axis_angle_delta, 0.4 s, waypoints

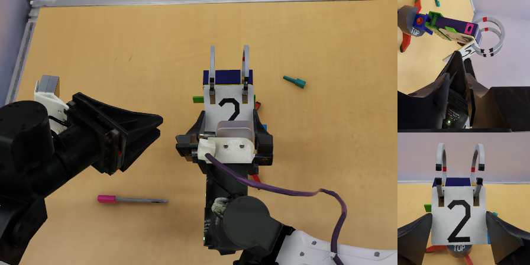R 318 33 247, 99 1 14, 1 -100 1, 75. L 286 144 280, 75 -51 -43, 33 -27 90, 25. Camera 2 -2 854, 43 12 -90, 6 -99 -10

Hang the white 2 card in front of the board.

right position: 0.0 0.1 0.4; rotation: 0.58 -0.70 0.41 0.6; gripper: 8.5
left position: 0.0 0.0 0.0
